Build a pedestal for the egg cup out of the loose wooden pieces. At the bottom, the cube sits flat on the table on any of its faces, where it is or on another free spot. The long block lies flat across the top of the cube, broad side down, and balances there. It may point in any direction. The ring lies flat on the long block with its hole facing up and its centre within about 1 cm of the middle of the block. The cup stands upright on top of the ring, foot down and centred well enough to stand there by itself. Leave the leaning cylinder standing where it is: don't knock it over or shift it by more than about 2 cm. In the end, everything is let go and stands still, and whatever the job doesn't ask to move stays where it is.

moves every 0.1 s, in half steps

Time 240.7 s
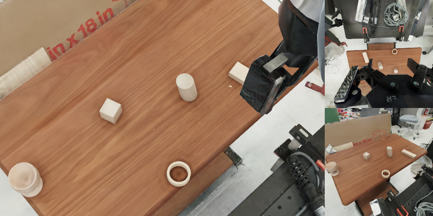C566 R535626313502600498423501436088e610539224

R502514516500498500468
R506530534500496500468
R509550553500494502470
R513564571500492500480
R517572578502490500489
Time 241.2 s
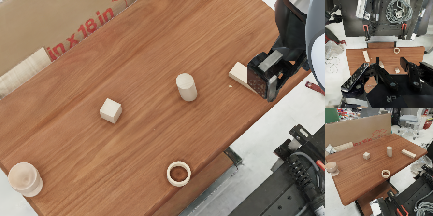C566 R535633319501600498424500434056e608538228

R512554561502492500500
R512554559502492500500
R512556561502492500500
R515562571502490500500
R514550558502492500500
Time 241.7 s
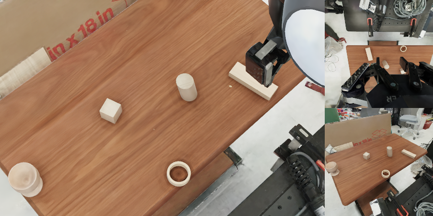C566 R537644328501600498427499432055e601536237

R512556559502492500500
R510560561502492500500
R512568569502490500500
R509554557501492498500
R510558559501492498500
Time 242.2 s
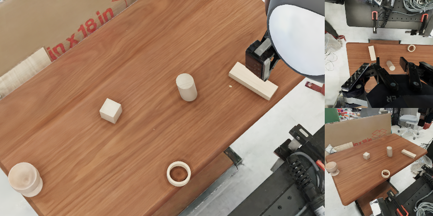C566 R539656337501600498429499430055e595535247

R508562562502492500500
R509572566502490500500
R509558555502492500500
R507564554500492500500
R504568552500492500500
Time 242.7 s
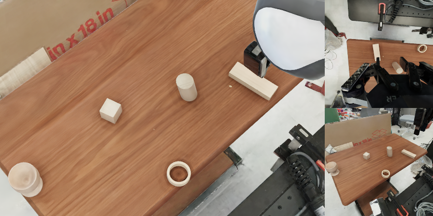C566 R541668344502600499432500427055e588537258

R503578555500492502500
R501562547500494502500
R502568543500494502500
R500574543500492502500
R500582541501492504500
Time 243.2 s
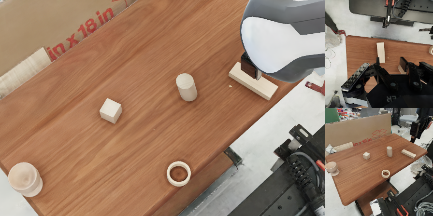C566 R542681350502600500435501424055e581540268

R501568537500494502500
R500564533500494502500
R498556527500494502500
R496550526501494504500
R497544521501494504500
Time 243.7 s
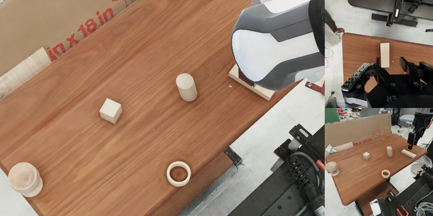C566 R542692353502600500437501422055e575545277

R496536519499496504500
R494526516
R494520516
R493518514501496504500
R493518514501496504500
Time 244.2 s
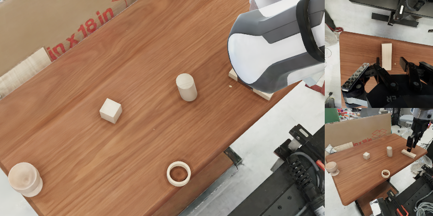C566 R543697354502600499438500421055e573548281

R495520512501496504500
R495520512501496504500
R495516512
R495510512
R495504512
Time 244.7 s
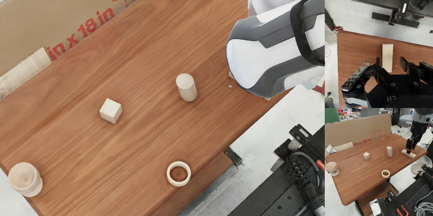C566 R543700354502600499440501420055e572549283

R495502512
R494500510
R496500509
R497502505
hold
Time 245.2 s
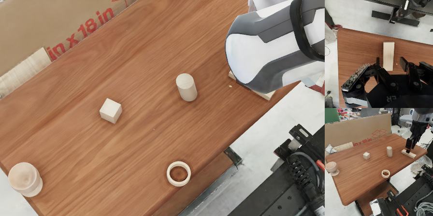C566 R542700356500600500440500420055e572550284

hold
hold
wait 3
R502512500
R502526500
R502536500
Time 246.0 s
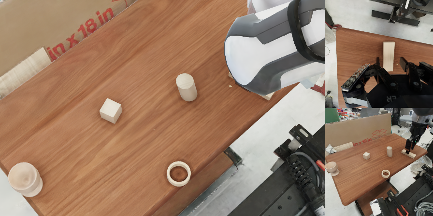C566 R542702356500600500440500420055e572550285

R502540500500498500500
R502530501
R500518502
R499506504
hold
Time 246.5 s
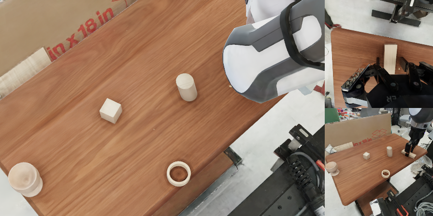C566 R542707356500600500441500420055e570553288

hold
hold
R501500498500500500460
R501500498500500500460
R501500498500500500460
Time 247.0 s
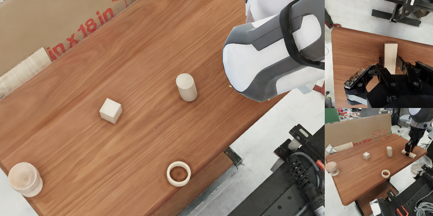C566 R542707356500600500441500420044e570553288

R501500498500500500460
R501500498500500500466
R501500498500500500471
R501500498500500500472
R501500498500500500472
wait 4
R501478498
R500458498
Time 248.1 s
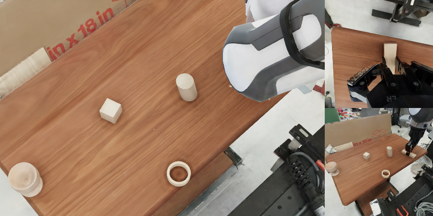C566 R542706356500600500441500420029e571552287

R484416494
R468380487
R436370472
R409374464
R400406460
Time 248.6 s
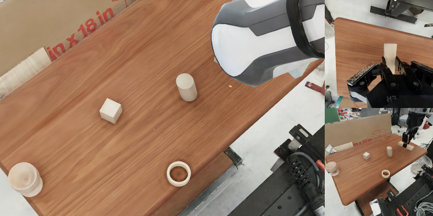C566 R531690355497600501442499419029e573546278

R403438463497504495490
R411462470496504493490
R444480482498504492490
R443488487498504492490
R436494489498504492490
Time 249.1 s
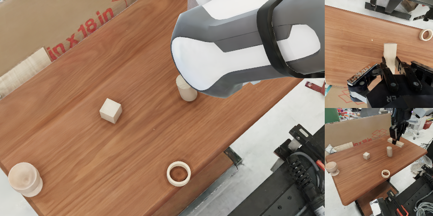C566 R515684349496600501442498418029e571545274

R421496486498504492490
R437498492498504492490
R432506491498504490490
R430510492498504490490
R417514489500504490490
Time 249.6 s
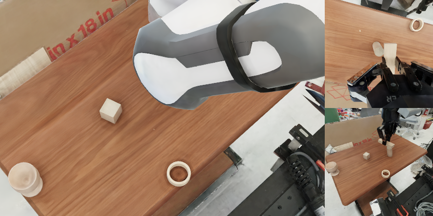C566 R502684345496600500442498418029e566547275

R435510493500504492490
R433516493500506492490
R431520494500506492490
R424524493500504490490
R437520494500504490490
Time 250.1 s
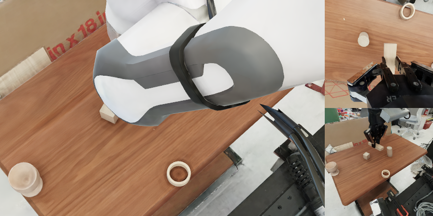C566 R488687342496600500442498418029e560551277

R444524497500504490490
R455526500500504492490
R459524501500504492490
R464522502500504492490
R467518502502504491490
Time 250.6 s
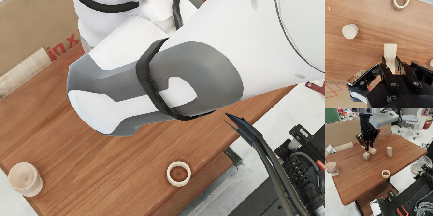C566 R480692340496600499442497418029e554555279

R476512504502504491490
R482512504502504491490
R487514505502504491490
R489516505502504491490
R489516505502504491490
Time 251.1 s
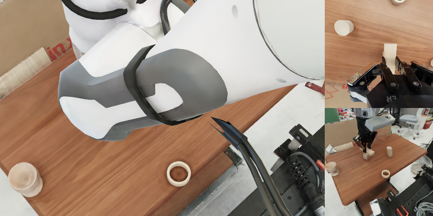C566 R478694340497600499442497418029e552557280

R489516505502504491490
R489512505503504493490
R491506506503504493490
R493502506503504493490
R493500506503504493490
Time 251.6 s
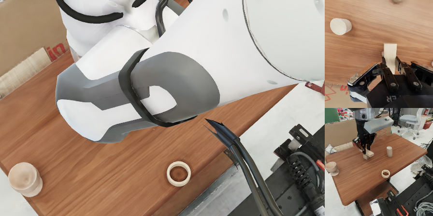C566 R477696339497600498442497419029e551559281

R495500505503504493490
R495500505503504493490
R497500503503504493490
R500500502501502494490
R503500503
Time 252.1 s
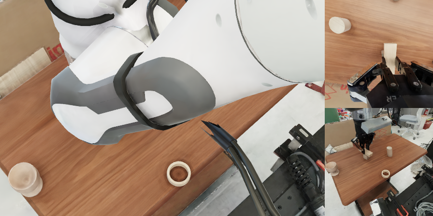C566 R476696340500600499441499419029e550560281

R505500505
R505500503
hold
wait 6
R502506500
R502512500
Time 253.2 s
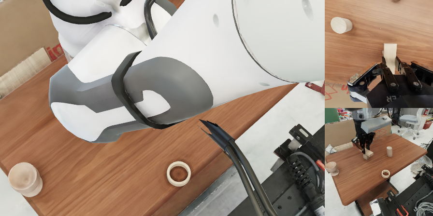C566 R476697340501600500441500419029e549560281

R502518501
R500520502
R499516502
R495510505
R493504506
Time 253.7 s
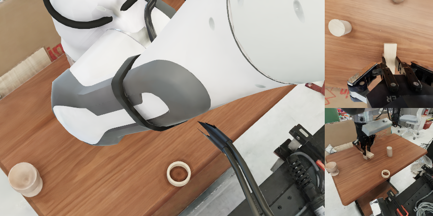C566 R477699339502600499441500420029e549561281

R491502506
R491502506
R491502506
R493502506
R493502506
R497504503
R499502502
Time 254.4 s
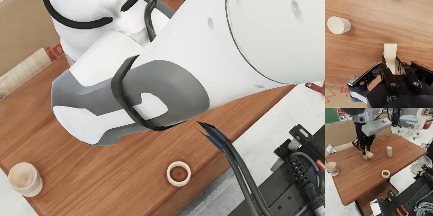C566 R476699340501600499441500420029e548561281

R499502502500500502523
R500500500500500502523
R502500500500500500523
R502500500500500500516
R503478497500500500507
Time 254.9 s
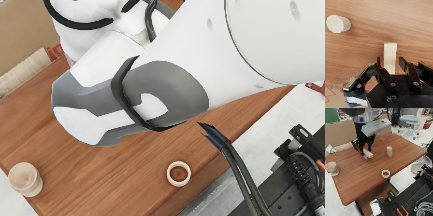C566 R476699340500600500441500420052e549561281

R505456497
R525446476
R549442454
R572444431
R585454418498500499515
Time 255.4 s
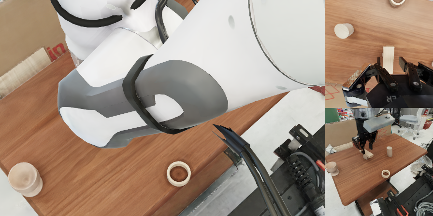C566 R480694337500600500441500419053e552556278

R590464411498500499515
R589472409500500500513
R569478426
R569486428
R571492426
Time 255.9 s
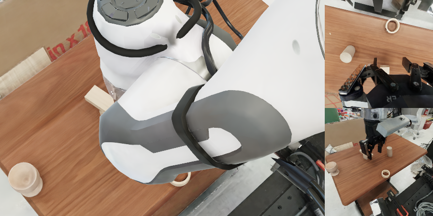C566 R492692326500600499441500419067e560549272

R574498423
R562496434
R554500442
R546504450
R541508455
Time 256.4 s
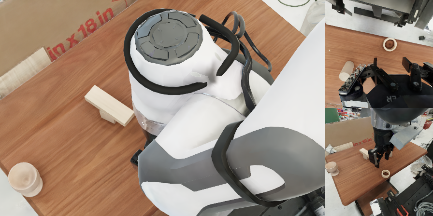C566 R501696317500600499441500419067e564545268

R536508461
R531506466
R523498474
R515498478
R512498483
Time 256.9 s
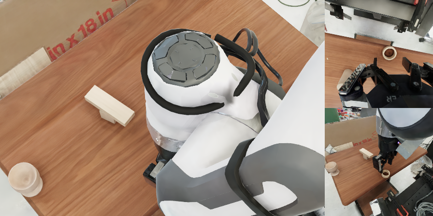C566 R505699313500600499441500419067e564545268

R510502483
R511506485
R509510486
R507508486
R505506488
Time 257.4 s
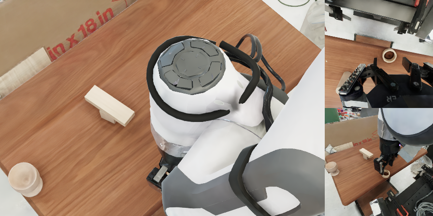C566 R506700312500600500441500419067e563546268

R504502491
R502500491
R502500491
R502500491
R503498493
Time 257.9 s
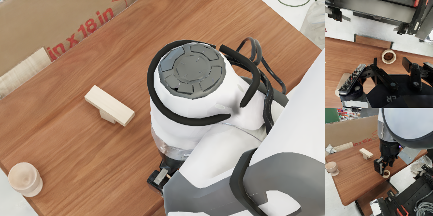C566 R506701311500600500441500419067e563546268

R501498496
R502496500
R502496500
R502496500
R502496500
R500496500
R500496500
R500496500
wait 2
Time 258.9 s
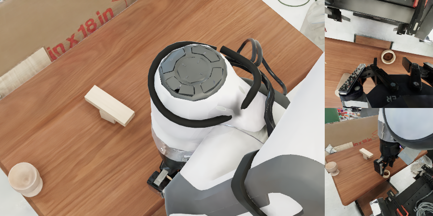C566 R506701311500600500441500420067e563546268

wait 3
R500514500
R500528502
R500538502
R499548502
R497542505
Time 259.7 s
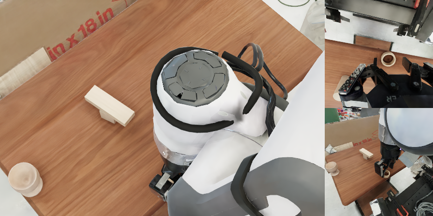C566 R507703310500600500441500419067e562546269

R495534505
R494524508
R492516510
R492514510
R492514510
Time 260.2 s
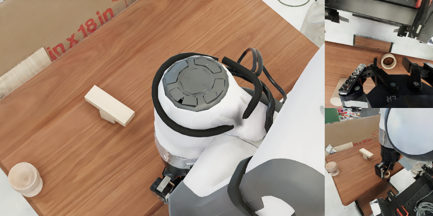C566 R507705310500600500441500419067e561547270

R492514510500500500460
R494512508500500500460
R497508507500500500460
R499504504500500500460
R501500504500500500460
